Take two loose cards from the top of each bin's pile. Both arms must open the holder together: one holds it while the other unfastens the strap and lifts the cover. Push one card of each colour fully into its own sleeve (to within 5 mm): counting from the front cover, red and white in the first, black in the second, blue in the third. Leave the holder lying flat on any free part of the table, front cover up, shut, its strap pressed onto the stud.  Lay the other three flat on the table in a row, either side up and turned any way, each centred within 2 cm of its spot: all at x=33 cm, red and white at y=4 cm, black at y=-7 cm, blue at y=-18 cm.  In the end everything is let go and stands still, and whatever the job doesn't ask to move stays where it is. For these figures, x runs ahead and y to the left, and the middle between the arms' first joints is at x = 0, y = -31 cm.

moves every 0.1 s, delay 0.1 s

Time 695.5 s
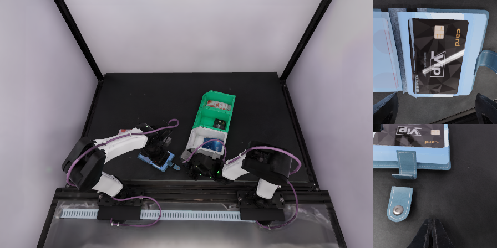C559 R492734339433564538549500587000 L461727342501600499587499450070

R483474506505500512500 L491503496
R487481506504500509500 L492503496
R490486505503500507500 L494502497
R493490504502500505500 L497500499
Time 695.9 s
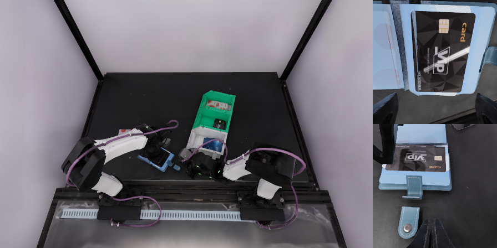C559 R489729339428557539548501587000 L459728340498600499587501450070

R495494503
R497497502
R498499502
hold
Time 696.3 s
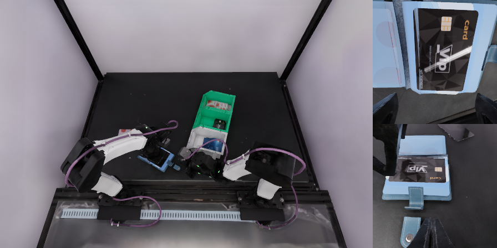C559 R488727340426554540548501587000 L459728341498600499587501450070

R500502501
R501504500
R502504500
R502504500
R502504500
R502504499
R501504499
R501504499
R502503499
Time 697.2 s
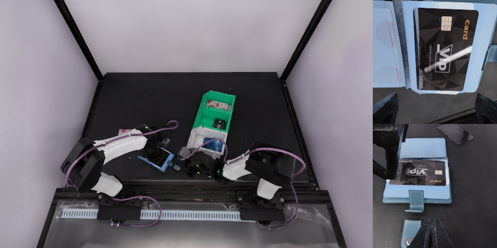C559 R487727340426554540548501587000 L459728340498600499587501450070

R501502500
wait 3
L500506500500501499500
L500510501500502499500
L501511501
